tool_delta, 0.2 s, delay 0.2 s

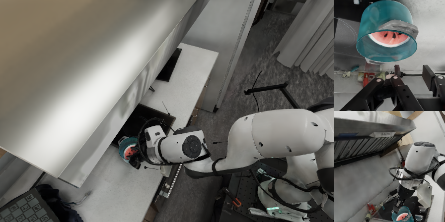R -153 730 280, -67 71 22, -31 0 -95, 38. Camera 1065, 0 83 56, 100 0 0

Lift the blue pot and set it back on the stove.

R508514519499494499499
